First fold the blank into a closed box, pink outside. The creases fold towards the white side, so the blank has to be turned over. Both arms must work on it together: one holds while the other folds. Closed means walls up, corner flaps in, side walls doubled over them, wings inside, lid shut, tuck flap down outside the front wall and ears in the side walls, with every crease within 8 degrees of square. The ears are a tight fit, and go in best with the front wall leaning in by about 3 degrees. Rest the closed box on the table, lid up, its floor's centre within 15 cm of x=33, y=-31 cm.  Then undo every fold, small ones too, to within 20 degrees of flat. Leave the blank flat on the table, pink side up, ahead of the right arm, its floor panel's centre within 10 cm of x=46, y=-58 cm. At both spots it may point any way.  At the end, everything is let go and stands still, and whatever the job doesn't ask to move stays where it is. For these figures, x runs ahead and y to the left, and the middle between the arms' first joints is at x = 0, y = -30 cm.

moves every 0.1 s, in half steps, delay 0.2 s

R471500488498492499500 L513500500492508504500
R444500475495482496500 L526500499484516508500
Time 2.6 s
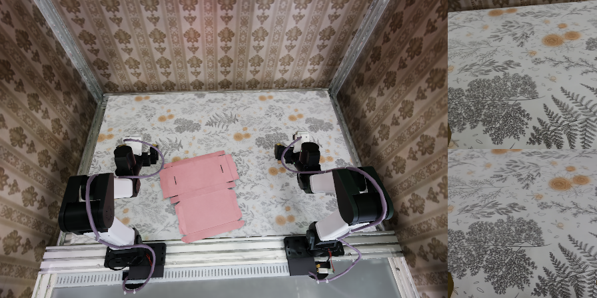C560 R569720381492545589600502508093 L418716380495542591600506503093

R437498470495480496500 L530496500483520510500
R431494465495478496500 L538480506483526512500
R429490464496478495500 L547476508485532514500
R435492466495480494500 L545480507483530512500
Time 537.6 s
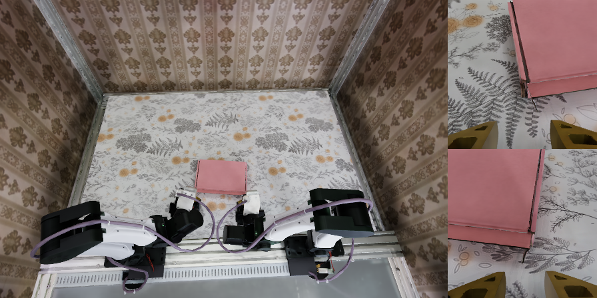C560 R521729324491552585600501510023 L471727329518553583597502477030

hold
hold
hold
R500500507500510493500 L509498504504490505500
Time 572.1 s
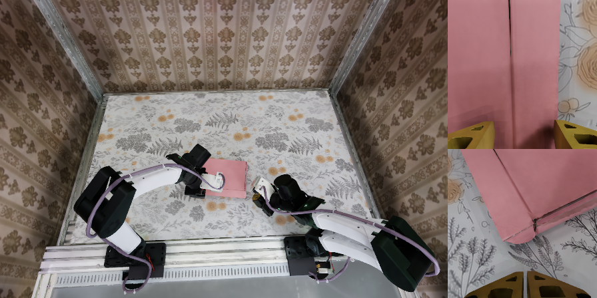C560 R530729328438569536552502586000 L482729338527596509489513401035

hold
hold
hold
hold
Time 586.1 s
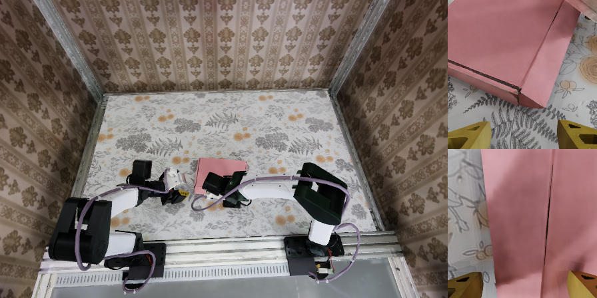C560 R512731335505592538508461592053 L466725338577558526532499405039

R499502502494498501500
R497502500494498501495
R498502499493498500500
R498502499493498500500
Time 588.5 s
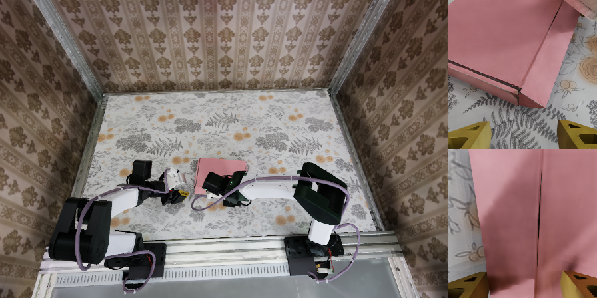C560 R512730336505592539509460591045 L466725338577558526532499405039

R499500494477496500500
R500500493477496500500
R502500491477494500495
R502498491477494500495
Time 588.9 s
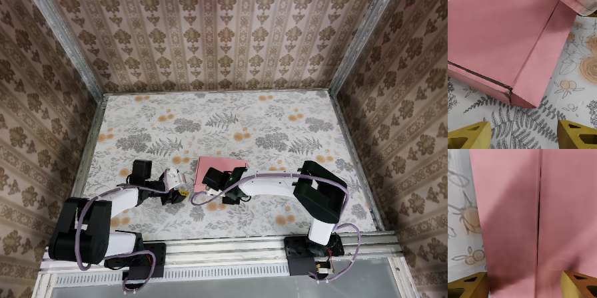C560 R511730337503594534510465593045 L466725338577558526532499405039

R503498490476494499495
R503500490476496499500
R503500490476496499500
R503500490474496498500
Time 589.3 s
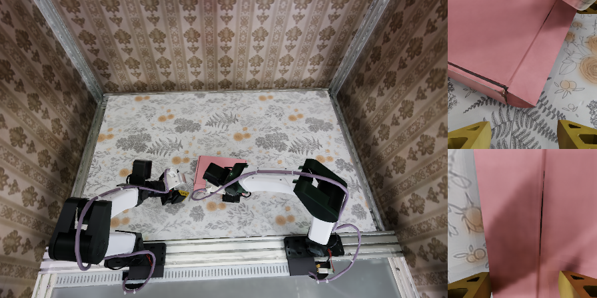C560 R511730337502596529510471595042 L466725338577558526532499405039

R503500490473496499500
R504500491473494499500
R506500489473494499500
R504500491473494499500
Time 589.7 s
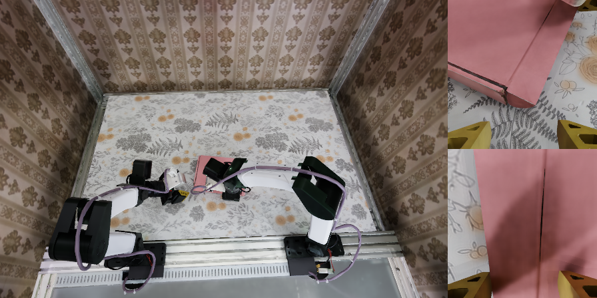C560 R511729337503598522511478597041 L466725338577558526532499405039

R504500491473494499500
R504500491474494501500
R504500491474494501500
R504500491474494501500
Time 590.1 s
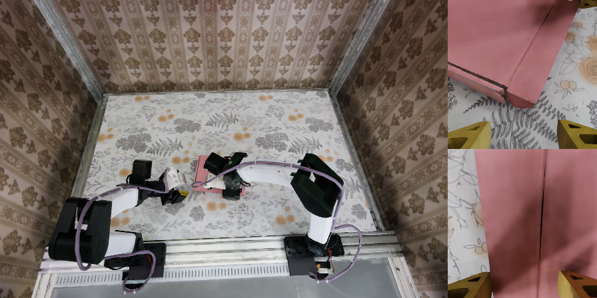C560 R511729337502599512511488599041 L466725338577558526532499405039

R504500491473494499500
R503500492474494501500
R503500492473494502500
R505500494473494502500
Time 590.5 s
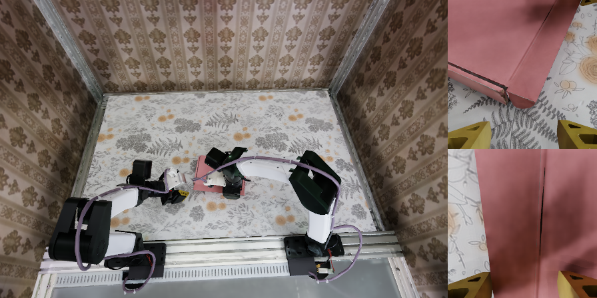C560 R511728337501600503511497599041 L466725338577558526532499405039

R505500494474494501500
R505500494474494501500
R505500494476494502500
R505500494476494502500
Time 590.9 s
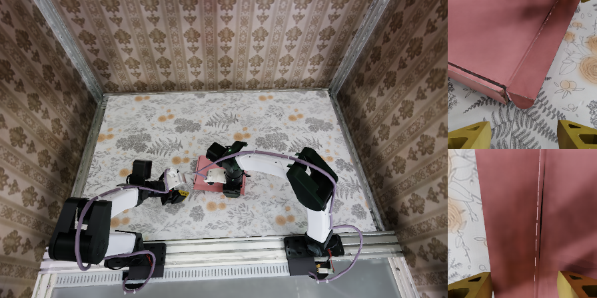C560 R511728337500600494511506599040 L466725338577558526532499405039

R505502494482494501495
R505502494484494501500
R504504495490494500500
R504504495490496500500
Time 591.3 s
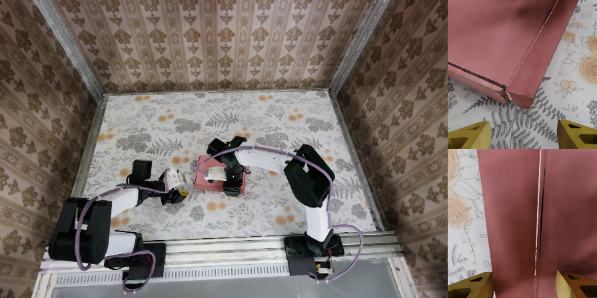C560 R511727337499599487511513599036 L466725338577558526532499405039

R504504495491496498500
R504504495493496500500
R504504495493496500500
R504504495493496500500
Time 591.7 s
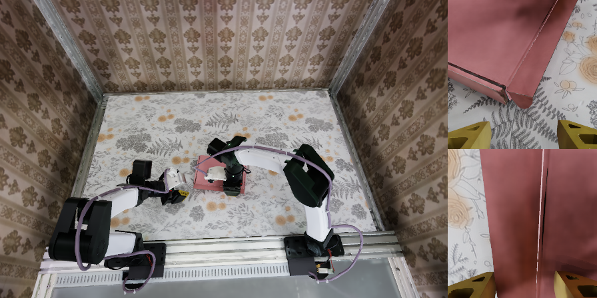C560 R511727337499599487511513599036 L466725338577558526532499405039

R504504495493496500500
R504504495493496500500
R504504495493496500500
R504504495493496500500
R504504495493496500500
R504504495493496500500
R504504495493496500500
R504504495493496500500
R504504495493496500500
R504504495493496500500
R504504495493496500500
R505502496487496500500
R505502496482496501500
R505502496477496500500
R505502496476496502500
R504502498476496502500
R504502498476496502500
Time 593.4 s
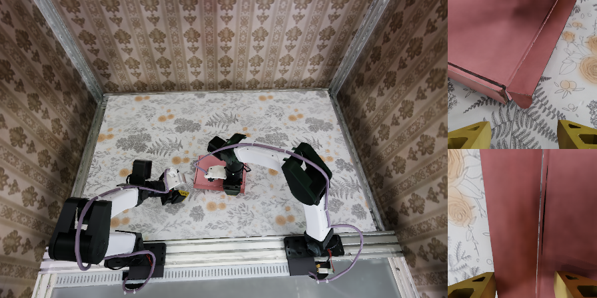C560 R511727337499598480511520597036 L466725338577558526532499405039

R505502496482494501500
R505504496486494502500
R505504496492494501500
R504504498492496501500
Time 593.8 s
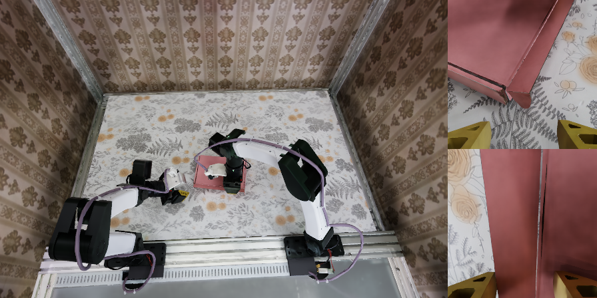C560 R511727337499596474511526596035 L466725338577558526532499405039

R504504498493496500500
R505504496493496500500
R505504496493496500500
R505504496494496501500
R505504496494496501500
R505506496494496501500
R505506496494496501500
R505506496494496501500
R505504496494496501500
R505504496494496501500
R505504496494496501500
R505506496494496501500
R505506496494496501500
R505506496494496501500
R502504497494496501500
R502504497494496501500
R501502498494496501500
R501502498494496501500
R498500499494496501500
R498500499494496501500
R498482499494496501507
R498464499494496501507
R497448500494496501510
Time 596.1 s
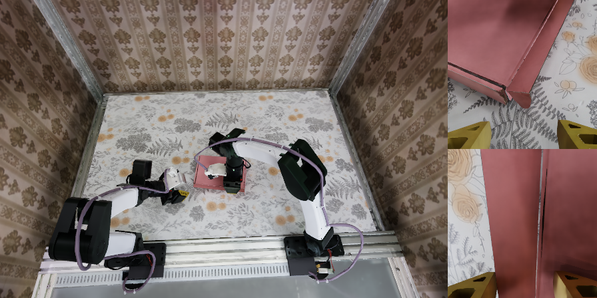C560 R511726337499596472511528595037 L466725338577558526532499405039

R502432497494496501506
R514440485500508503500
R522456477506522505500
R526462472513534510500
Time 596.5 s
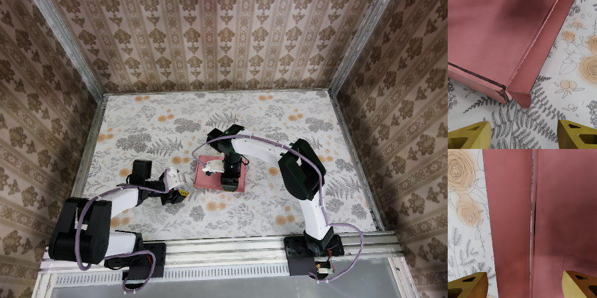C560 R508723340497596474510526596047 L466725338577558526532499405039

R514456481524542518500
R500454493530546523500
R496460499532548524500
R490466500533548523500
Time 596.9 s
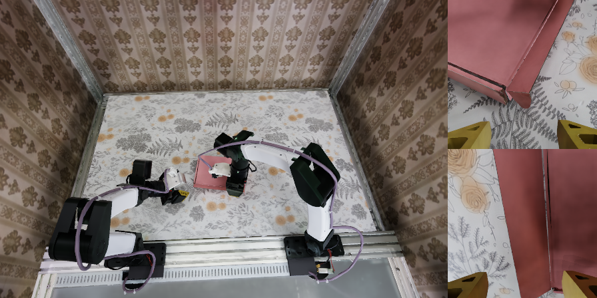C560 R515722334492598481527521594047 L466725338577558526532499405039

R490468500533548523500
R490466500533548523495
R492464504533548525495
R491464506535550527495
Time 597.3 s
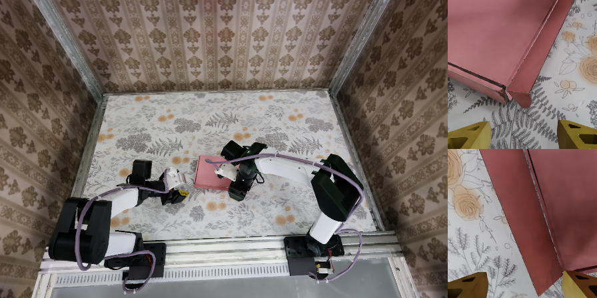C560 R516723331485599495545512589046 L466725338577558526532499405039

R492464507535550527500
R491464508535550527500
R493462510535550527500
R494462511536552525500
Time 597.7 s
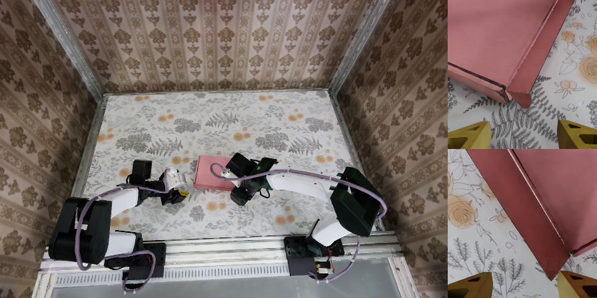C560 R518723328479597515565502576041 L466725338577558526532499405039

R496462509538552526500
R497462510537552528494
R500460513537554528494
R502458514537554528495
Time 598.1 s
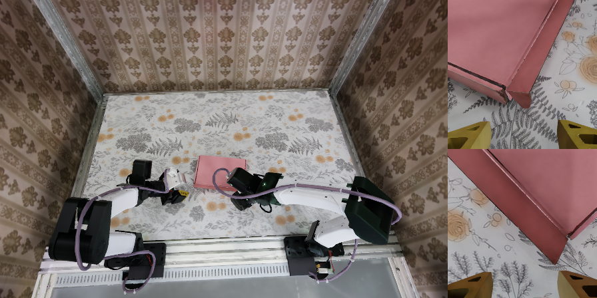C560 R519724326479592533579496561038 L466725338577558526532499405039

R500458513538554529500
R504460511538554529500
R507460510538556529500
R506470512539552525500
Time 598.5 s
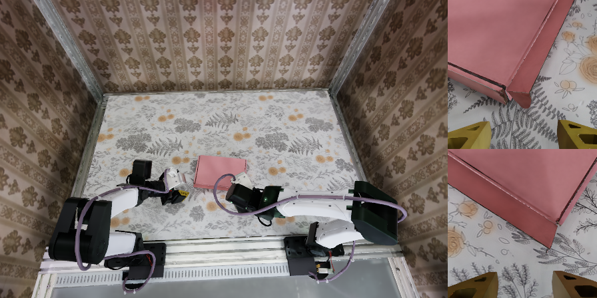C560 R519723324482586548590494544033 L466725338577558526532499405039

R505486514540550520500
R508502516540546513494
R508504516540544513494
R505496514540540513500
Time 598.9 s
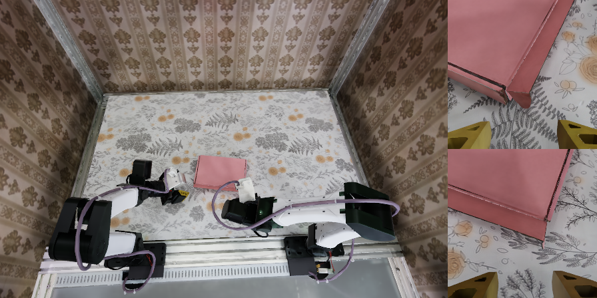C560 R519725324491574566598494520031 L466725338577558526532499405039

R500488513539534515500
R495482514535530514500
R490476513532526514500
R494476511530524510500
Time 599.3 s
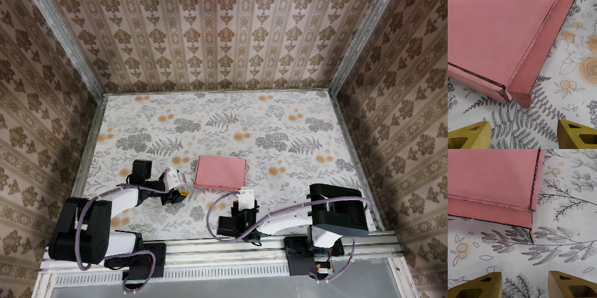C560 R519730324501564577600495503028 L466725338577558526532499405039

R500480507530522507500
R505478506526518502500
R505474506520512500500
R505468506516506499500
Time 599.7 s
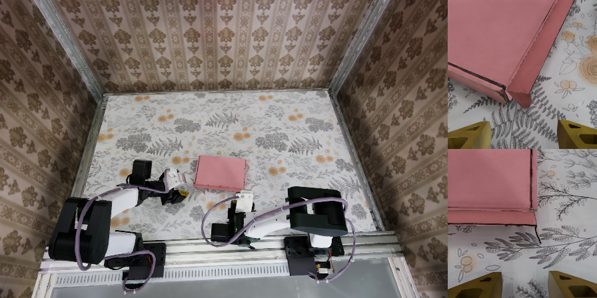C560 R518733325507556583600500491028 L466725338577558526532499405039

R504466505512502497500
R502468504511500496500
R502470504509498494500
R502474504508498493500
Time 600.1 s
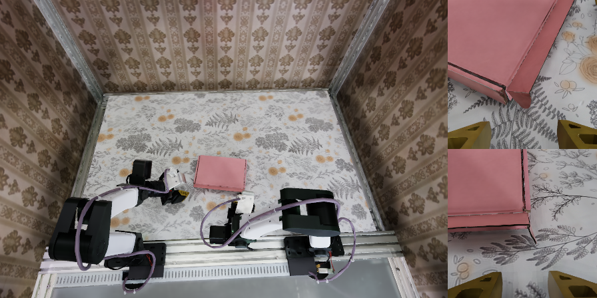C560 R518732325509553584599502488028 L466725338577558526532499405039

R506480502505498494500
R504486501
R502490501
R500492500
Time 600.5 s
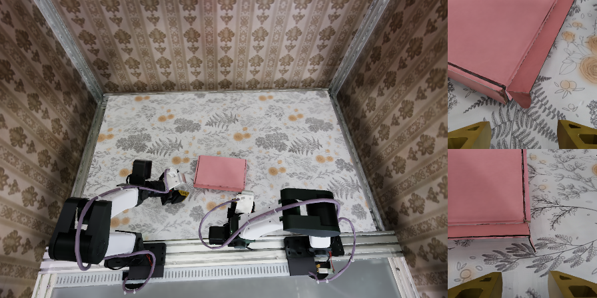C560 R518730326510550586599500489028 L466725338577558526532499405039

R497494500
hold
hold
hold
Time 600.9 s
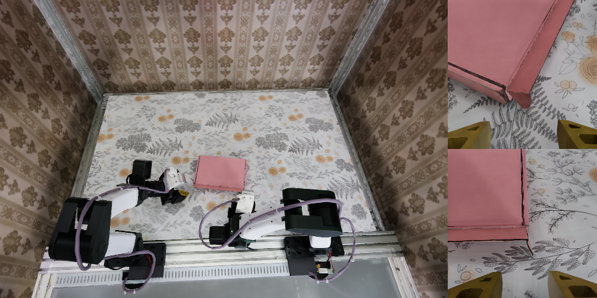C560 R519729326510550586599500489028 L466725338577558526532499405039

hold
R501502506
R502504514498498499500
R504504521
R506508525498496499500
R510510520
R506510512
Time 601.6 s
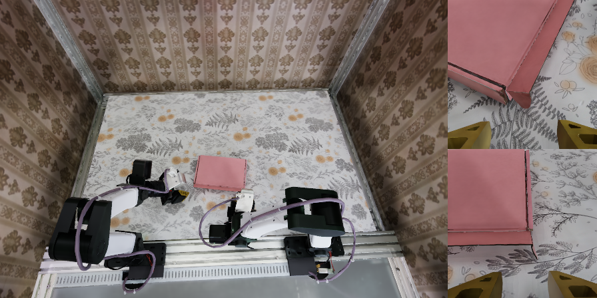C560 R518728327509550586600500490028 L466725338577558526532499405039

R501508506
R501508506
R504508505
R504512511
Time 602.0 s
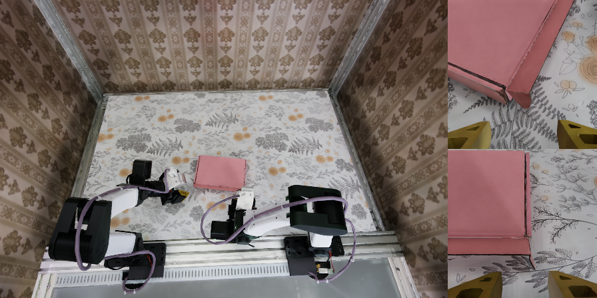C560 R519728328508550586600498492028 L466725338577558526532499405039

R506514515
R504514518
R500512517
R498510513
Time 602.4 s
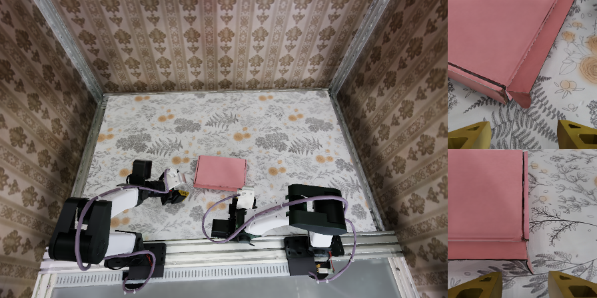C560 R520729330508550586600498491028 L466725338577558526532499405039

R498512513
R499514514
R500514513
R500512507
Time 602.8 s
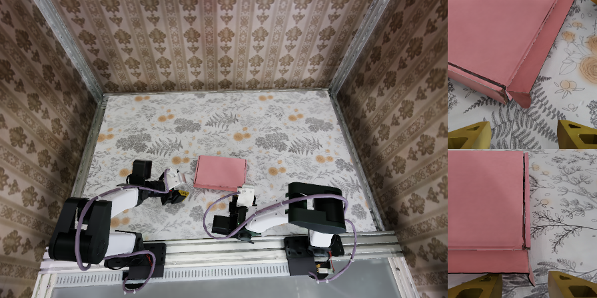C560 R520730332508550586600499491028 L466725338577558526532499405039

R499510502
R500510500
R502510501
R502510501
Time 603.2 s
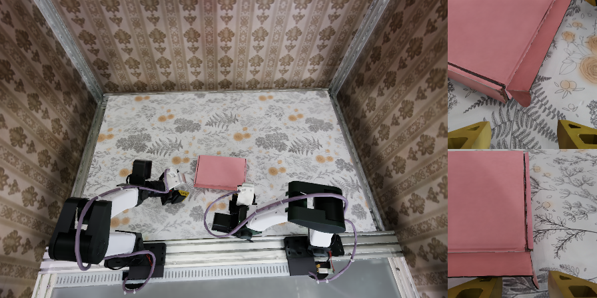C560 R519731333508550586600499491028 L466725338577558526532499405039

R503508500
R503508500
R503508500
R503508500
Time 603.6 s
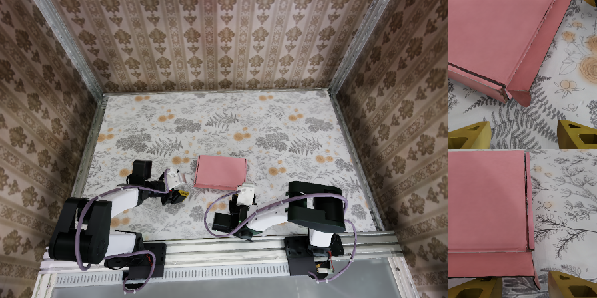C560 R519731333507550586600500492028 L466725338577558526532499405039

R503508500
R503506500
R501504498
hold
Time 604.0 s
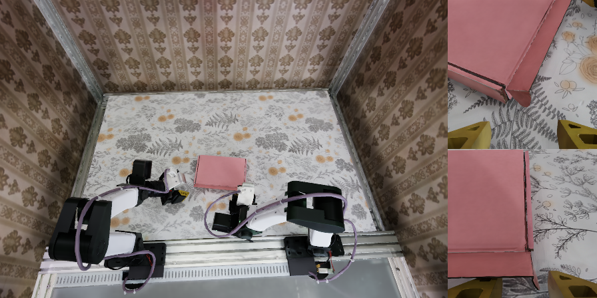C560 R520731333508550586600499491028 L466725338577558526532499405039

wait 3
R501500498
R503500500
R506500499
R507500500
R506498502
R502496501
R499494502
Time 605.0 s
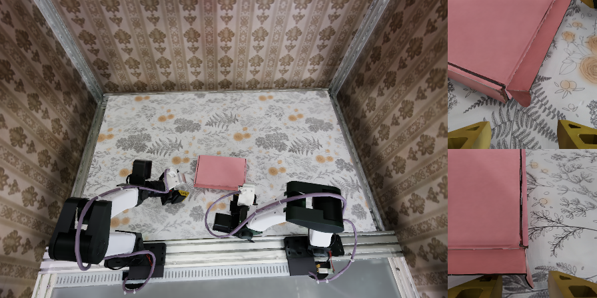C560 R521732333509551586600498491028 L466725338577558526532499405039

R497494500
R497494500
R497494500
R497494500
R499494502
R497494500
R497494500
R497496500
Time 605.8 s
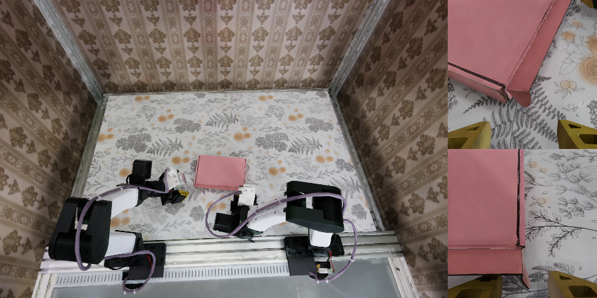C560 R521732333508551586600498491028 L466725338577558526532499405040

hold
R499498502502500501472
R499500502502500501472
R499500502502500501490
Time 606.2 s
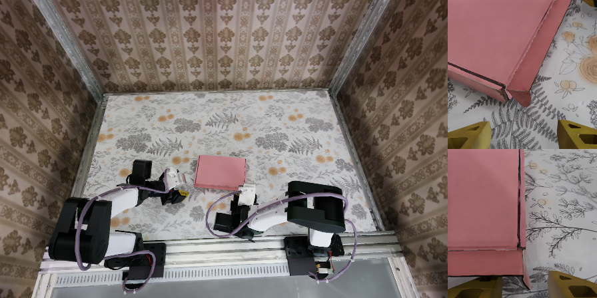C560 R521732333508551586600499491010 L466725338577558526532499405040

hold
hold
hold
hold
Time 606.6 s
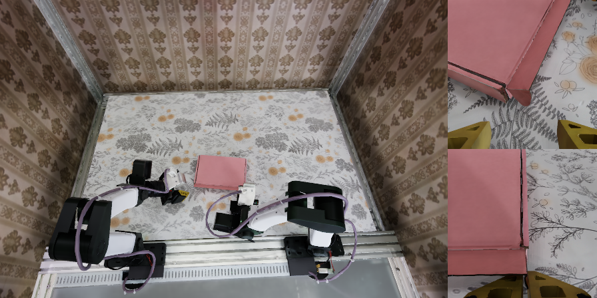C560 R520732333507550586600500492000 L466725338577558526532499405040

hold
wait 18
R501500498498500499520
R501500498498500499520
R501500498498500499514
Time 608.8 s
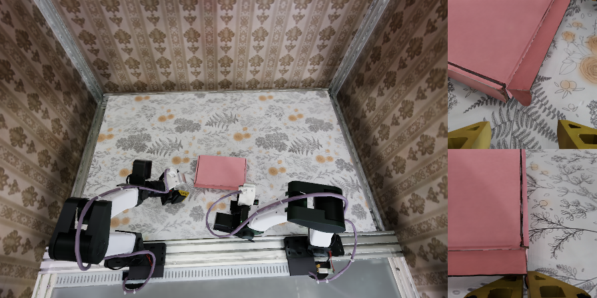C560 R520732333507550586600500492005 L466725338577558526532499405040

hold
hold
hold
hold
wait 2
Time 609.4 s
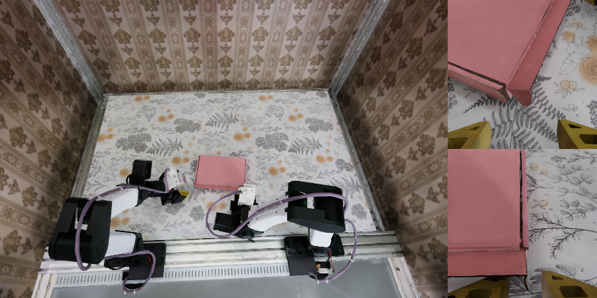C560 R521732333508550586600499492019 L466725338577558526532499405040

hold
hold
hold
hold
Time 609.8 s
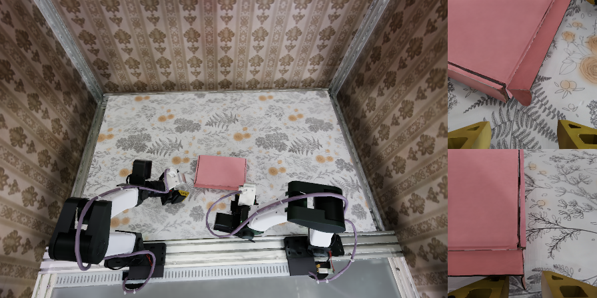C560 R521732333508550586600498492019 L466725338577558526532499405040

hold
R496496489
R493492482
R492488477
R488488479501500506500
R490490480501500506500
R492490481501502506500
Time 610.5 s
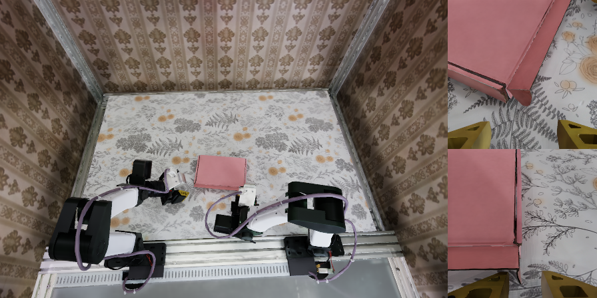C560 R521731332509550586600497491019 L466725338577558526532499405040

R490488480501502506500
R490488477501500506500
R493490480
R496492485
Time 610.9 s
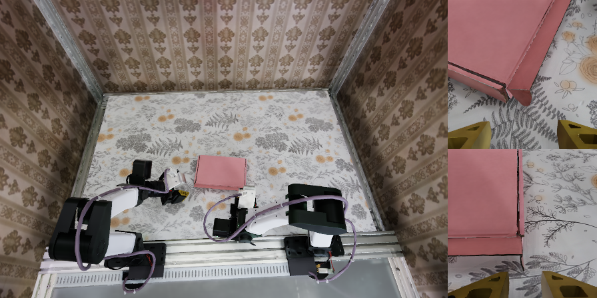C560 R520730329509550586600498491019 L466725338577558526532499405040

R494494491
R493494492
R490494493
R490496493
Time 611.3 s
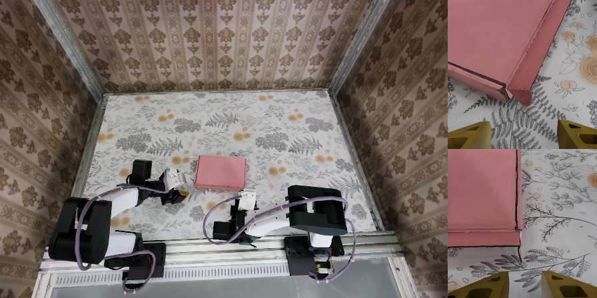C560 R521729328509550586600497491019 L466725338577558526532499405040

R490496493
R492496494
R497498498
hold
